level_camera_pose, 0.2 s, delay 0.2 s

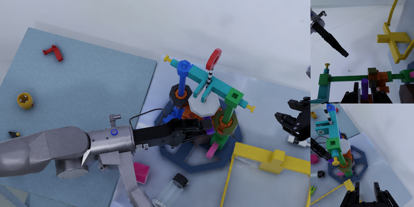R 240 819 347, -49 71 51, 72 0 69, 29. L 95 882 340, 98 1 18, -1 100 0, 24. Camera 1031, 0 91 41, 100 0 0
R560705337451571551572500569029 L524721335598501518499600500024

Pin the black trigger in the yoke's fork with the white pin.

R563712338462584539568498573029 L516720334598501518499600500025
